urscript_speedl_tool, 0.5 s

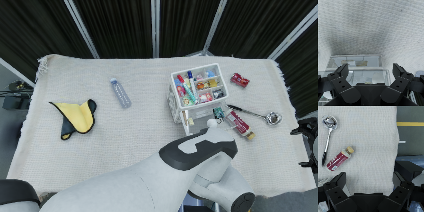R 432 533 72, 2 100 -2, -2 -2 -100, 85. L 159 715 122, -12 81 58, -98 0 -21, 82. Camera 852, 1 93 37, 100 -1 0

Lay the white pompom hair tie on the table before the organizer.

speedl(in_tool([0.000, 0.000, 0.000, 0.00, 0.00, 0.00]), a=5) # right
rq_move(0) # right
speedl(in_tool([0.000, 0.000, 0.000, 0.00, 0.00, 0.00]), a=5) # left
rq_move(10) # left
